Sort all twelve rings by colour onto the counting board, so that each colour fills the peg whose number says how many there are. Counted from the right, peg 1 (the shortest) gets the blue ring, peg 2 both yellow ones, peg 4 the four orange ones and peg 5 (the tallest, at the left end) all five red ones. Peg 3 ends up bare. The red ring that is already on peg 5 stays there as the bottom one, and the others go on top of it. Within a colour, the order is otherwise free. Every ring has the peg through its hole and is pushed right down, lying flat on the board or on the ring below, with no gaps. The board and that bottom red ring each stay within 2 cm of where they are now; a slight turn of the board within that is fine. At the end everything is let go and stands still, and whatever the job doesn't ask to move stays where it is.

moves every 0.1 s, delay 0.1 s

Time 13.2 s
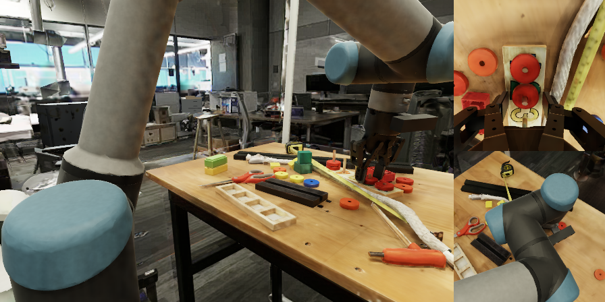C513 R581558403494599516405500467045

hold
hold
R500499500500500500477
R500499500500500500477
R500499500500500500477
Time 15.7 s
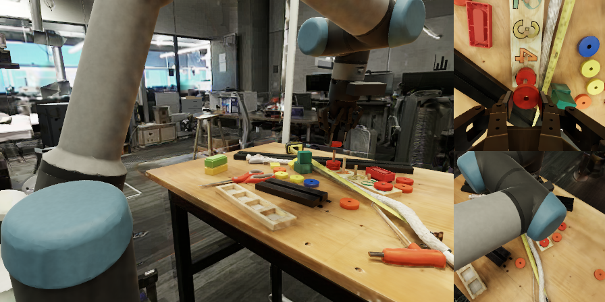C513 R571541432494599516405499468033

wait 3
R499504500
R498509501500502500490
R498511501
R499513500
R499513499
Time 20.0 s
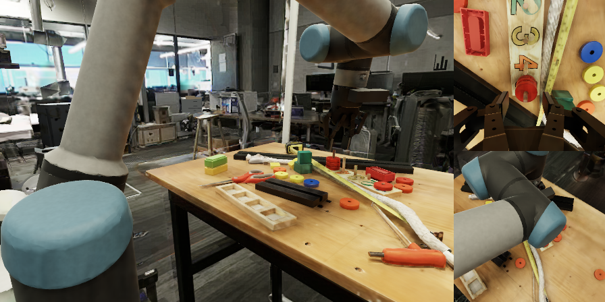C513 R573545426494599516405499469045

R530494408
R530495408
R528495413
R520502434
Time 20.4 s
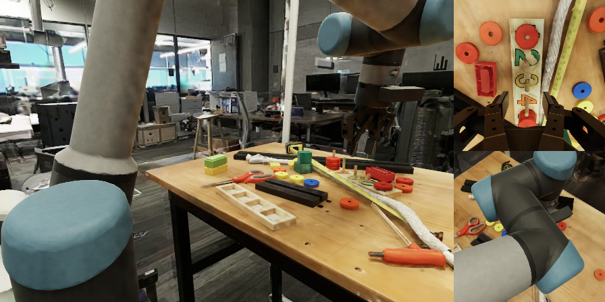C513 R581544405494599516405499469045

R514508453
R508525472
R504539484
R502541492
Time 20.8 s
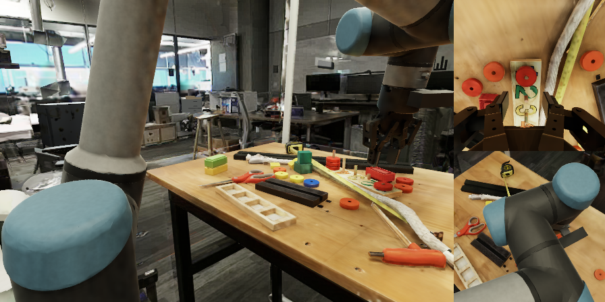C513 R584548394494599516405499469045

R500540496
R500529499
R500518500
R500509500
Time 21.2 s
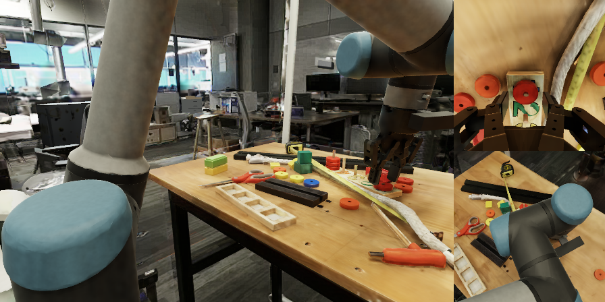C513 R584557393494599516405500469045

R500504500
hold
hold
hold
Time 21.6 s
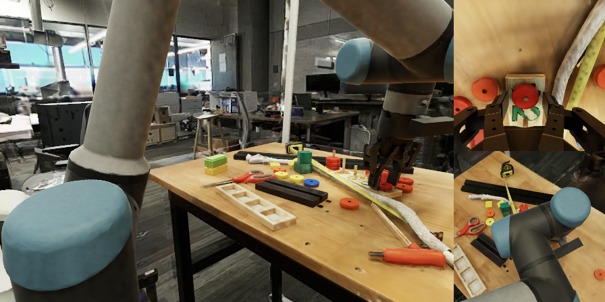C513 R584558393494599516405500469045

hold
hold
R500499500500500500477
R500499500500500500477
R500499500500500500477
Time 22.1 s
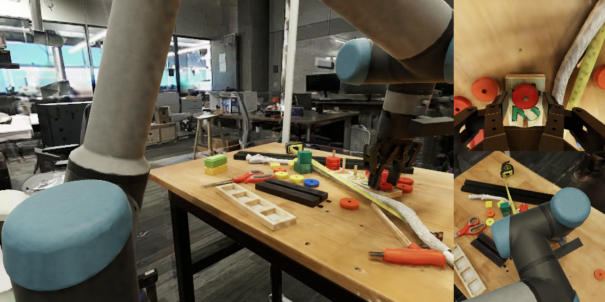C513 R584558393494599516405500469045

R500498500
R500490500500500500485
R500481500500500500488
R499463505500500500488
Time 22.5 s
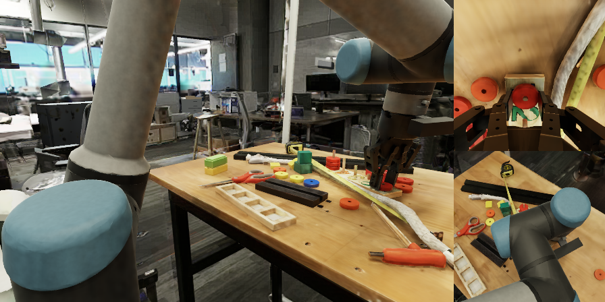C513 R584558393494599516405499469033

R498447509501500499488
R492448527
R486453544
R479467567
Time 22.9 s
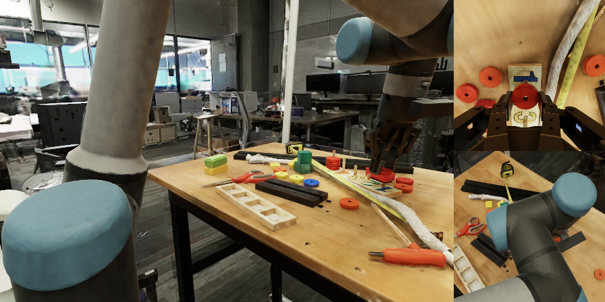C513 R583547397494598516405499469028

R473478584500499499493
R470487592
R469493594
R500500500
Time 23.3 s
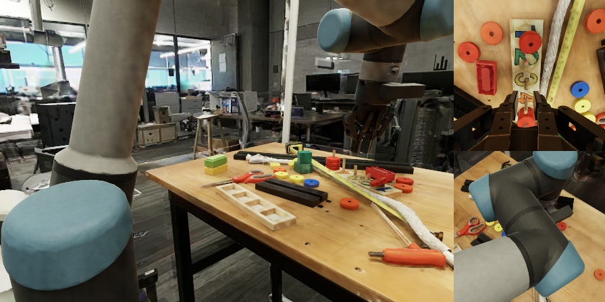C513 R576542416494598517405500469021

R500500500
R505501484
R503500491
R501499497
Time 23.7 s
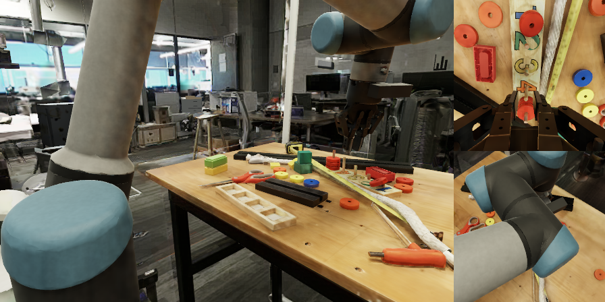C513 R576542416494598516405500468021

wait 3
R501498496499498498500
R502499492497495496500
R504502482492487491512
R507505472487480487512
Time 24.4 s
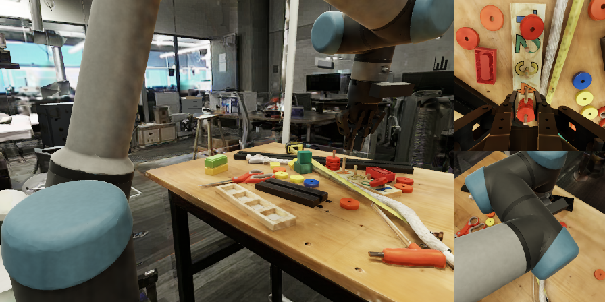C513 R577542415496599515406501466021

R509512462481472483524
R511518454476466481524
R511523452473464481517
R511525452472464483512
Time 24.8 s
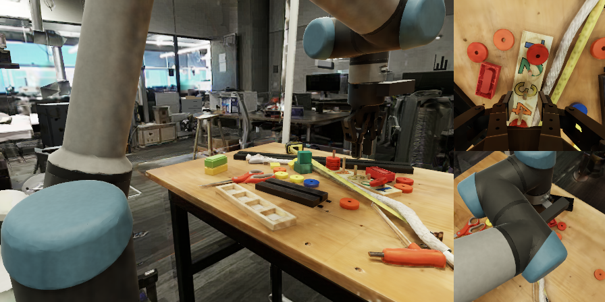C513 R579546405509600499417507444040

R509522461476470487505
R507518469480477490500
R504512480487485494500
R502508489492491496500
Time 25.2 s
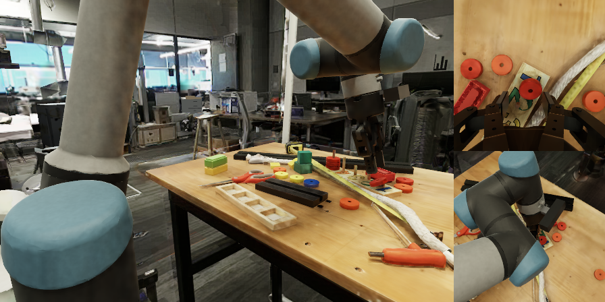C513 R582550396522596484433502425045

R500505495495495498500
R500504498498498499500
R499503500
R499503501
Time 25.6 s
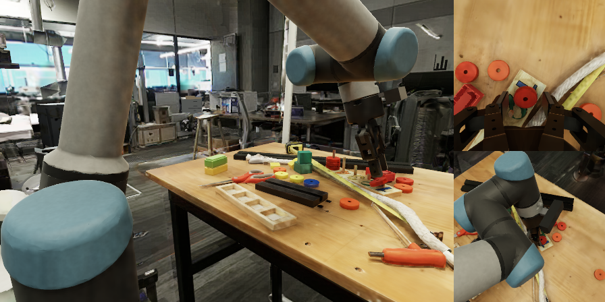C513 R582551394524595481436501423045

R499502501
R499502501
hold
hold
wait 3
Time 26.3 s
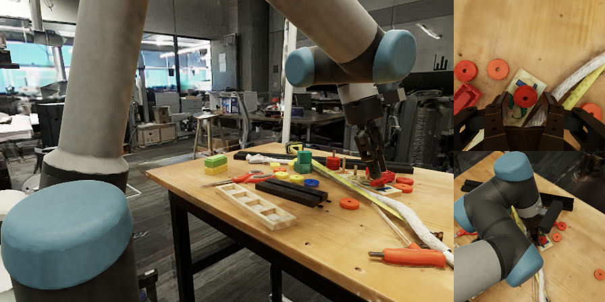C513 R582552394524595481436501423045

hold
R500506500
R501511501
R501514501
R501515501
R500512500
R500508500
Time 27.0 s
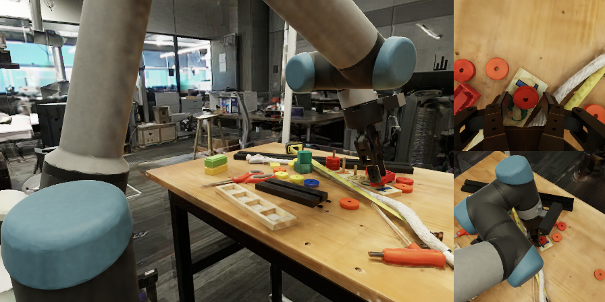C513 R582555395524595481436501423045

R500505500
R500502500
hold
hold
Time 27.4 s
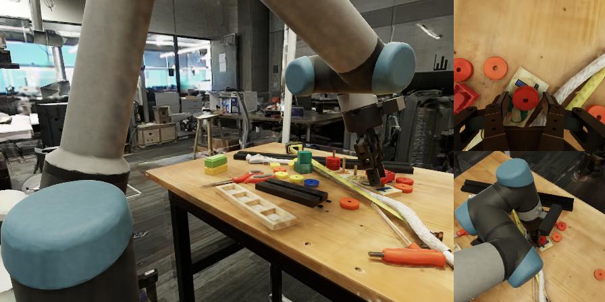C513 R582556394524595481436501423045

hold
R500500500500500500476
R500500500500500500476
R500499500500500500476
hold
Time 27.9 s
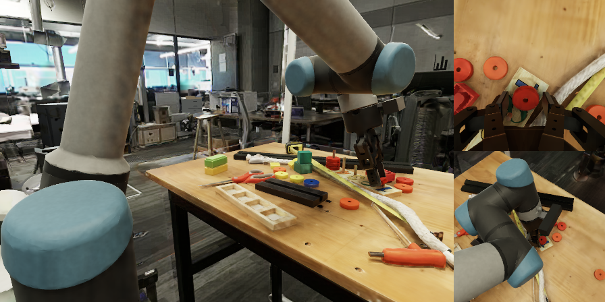C513 R582556394524595481436501423036

R500491500500500500485
R500482500500500500488
R499465502501500501488
R499449505502501501488
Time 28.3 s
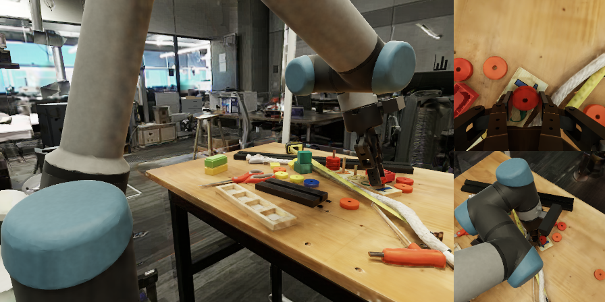C513 R582554394523595481436500423033

R495451520507508503490
R491457535513514505490
R484469559521525510490
R478479578527534514490
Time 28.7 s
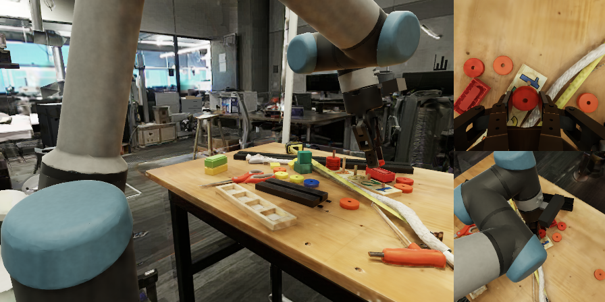C513 R580545400519597486431503428033

R475486589529538518490
R474491593529540521490
R478494579523534519490
R483495564518527517490
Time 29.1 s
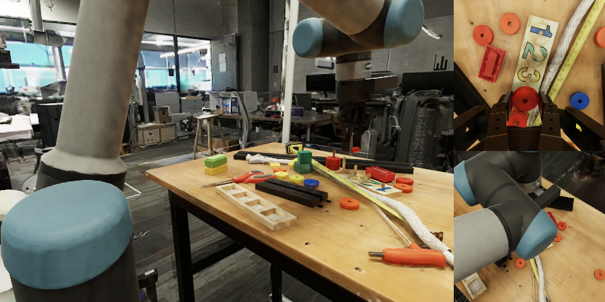C513 R574542421503600507411506454033

R489496542511518512490
R494497526507511507490
R497497514504506504490
R499498507502503502490
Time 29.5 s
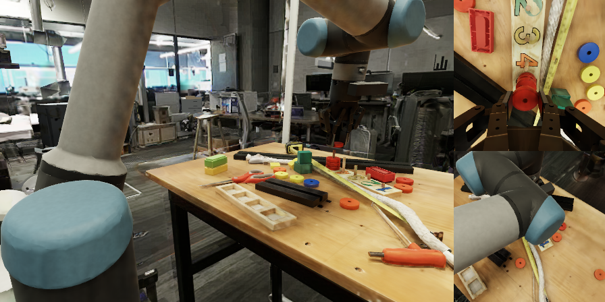C513 R571542430495599516405500468033

R500498504
R500498502
R501498501
R501498501
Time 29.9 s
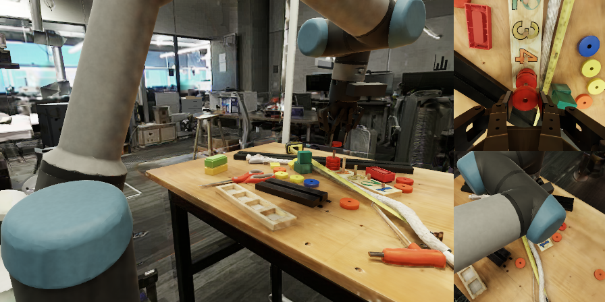C513 R571542431494598517405500469033

hold
hold
hold
hold
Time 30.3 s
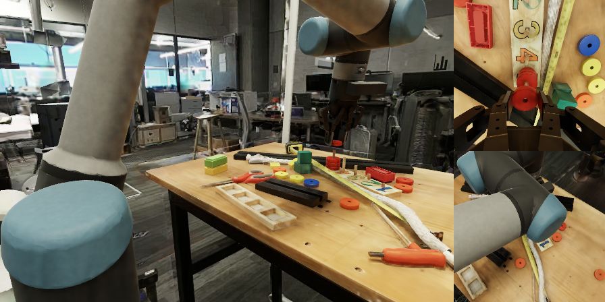C513 R572541431494598517405500469033

hold
R498505498
R497510497
R497512497
R497514498
R498512498
R499511499
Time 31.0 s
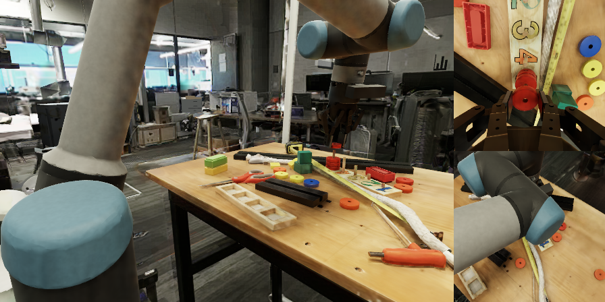C513 R571543431495598517405500469033

R499510499
R499509499
R500509499
R500508499
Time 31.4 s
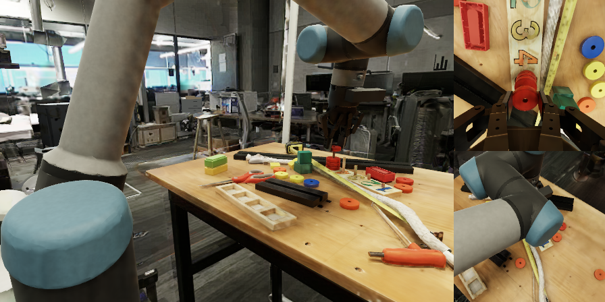C513 R571545431495598517405500469033

R500507499
R499506499
R499504499
R499504499
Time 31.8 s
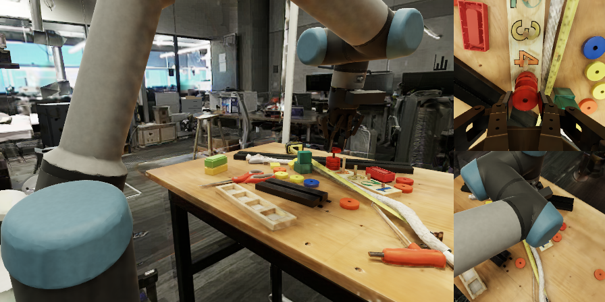C513 R571546431495598517405500469033

R499503499
R499502499
hold
hold
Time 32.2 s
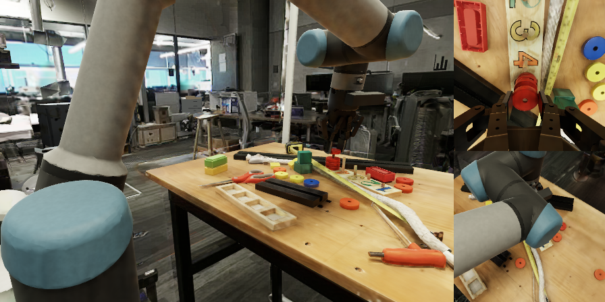C513 R571547431494598517405500469033

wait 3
R501503500
R501507500
R501509500
R501510500
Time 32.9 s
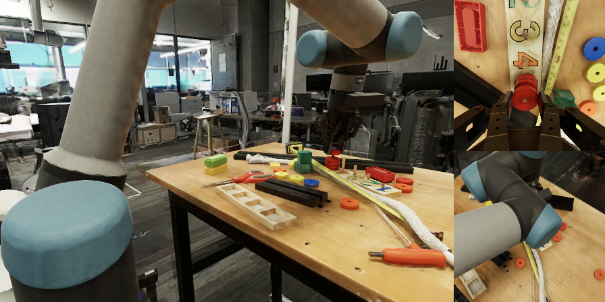C513 R571548431494598517405500469033

R501508500
R501506500
R501504500500500500514
R501502500500500500512
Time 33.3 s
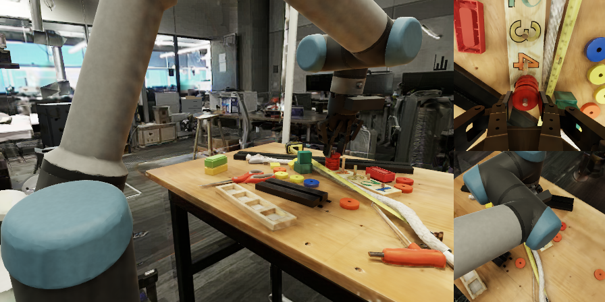C513 R571550431494598517405500469033

R500501500500500500512
R500500500500500500512
R500490500500500500509
R500482500
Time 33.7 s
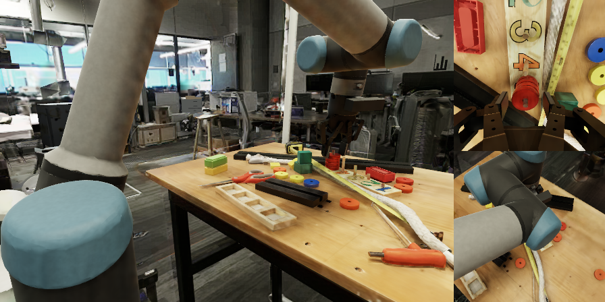C513 R571550431494598517405500469045

R501477499
R502473499500502499500
R509477495498513500500
R516482491497523500500
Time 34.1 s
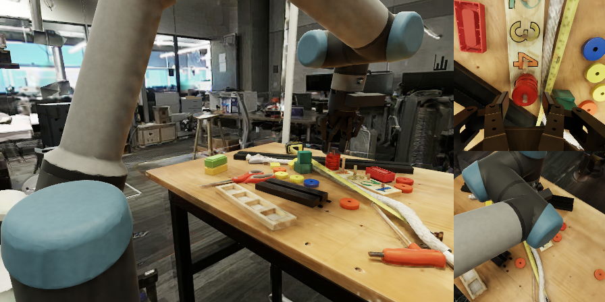C513 R571546431494598516405499470045

R529487483495542500500
R539490476494558500500
R548493471494571500500
R553494467495579499500
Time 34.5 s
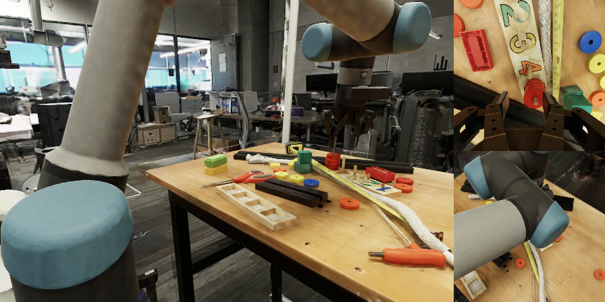C513 R578544426499599513400498506045

R556495466496583498500
R558496465498585497500
R559496464500586496500
R559496464501586494500
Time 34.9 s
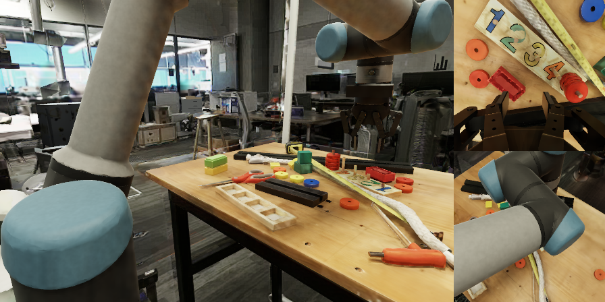C513 R591544418507600507428500569045

R554502467503579494500
R549508471503571493500
R537525478503553494500
R526539485503538495500
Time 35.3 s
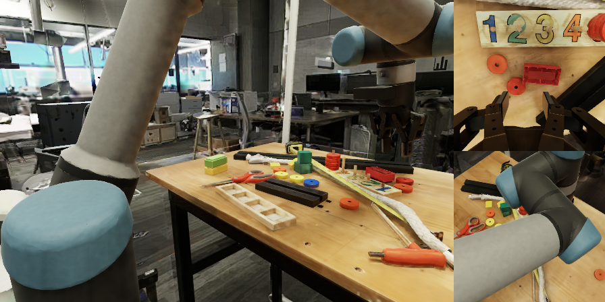C513 R603546410515599501483501599045

R516541491502523497500
R509540495501513498500
R504529498501506499500
R502518499500503500500
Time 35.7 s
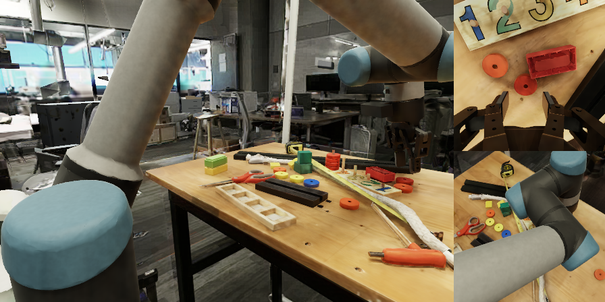C513 R607555408517598500502500600045

R501509500
R501504500
hold
hold
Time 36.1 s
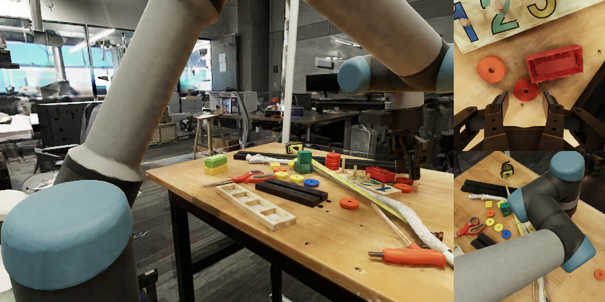C513 R607558408517599499503500600045

hold
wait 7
R499504500
R499509500
R499511500
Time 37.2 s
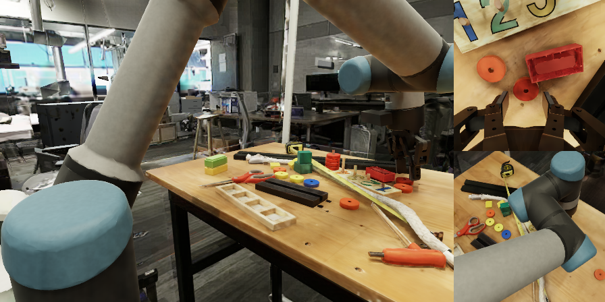C513 R608558408517598499503500600045

R498513500
R498511500
R498509500
R498506500
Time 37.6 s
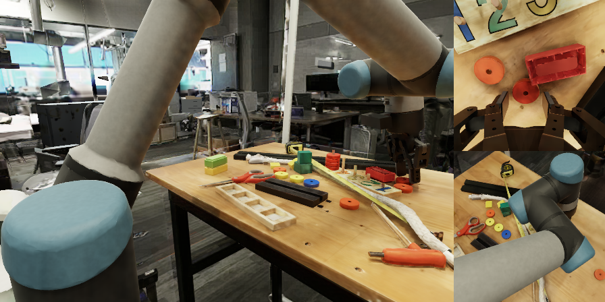C513 R608560408518598499503500600045

R498505500
R498504499
R499502500
hold
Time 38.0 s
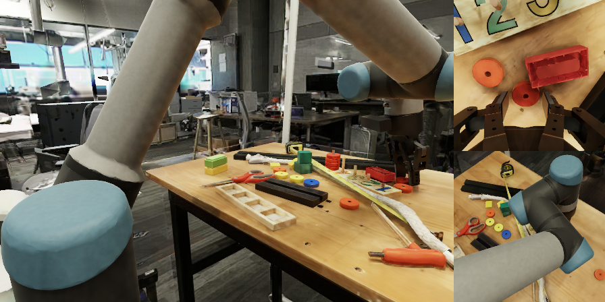C513 R607561408517598499503500600045

hold
hold
hold
R500499500500500500477
R500499500500500500477
